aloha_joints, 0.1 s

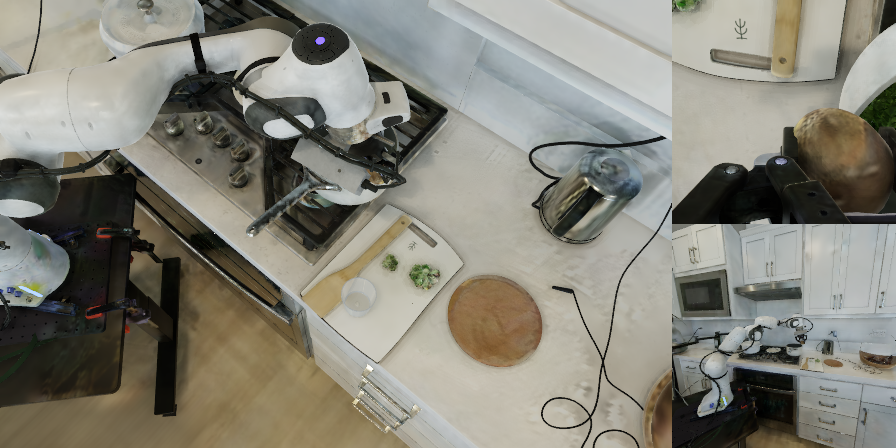R joints -10 39 12 -55 -7 110 -46, 809 -44 190, 29 1 -96, -66 72 -19, 44. Camera 664 -519 955, 6 44 -90, 99 -13 0
[-0.180, 0.677, 0.207, -0.952, -0.118, 1.916, -0.801, 0.51]

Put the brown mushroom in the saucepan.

[-0.119, 0.665, 0.196, -0.964, -0.143, 1.819, -0.735, 0.50]
